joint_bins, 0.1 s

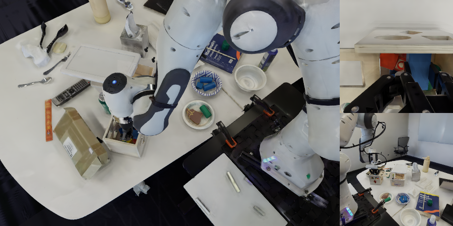R joints 20 41 16 -120 -26 157 18, 427 356 109, -3 0 -100, -62 78 2, 29. Camera 60 470 978, 35 -30 -89, -63 -78 1

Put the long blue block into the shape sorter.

127 128 129 128 127 128 128 117
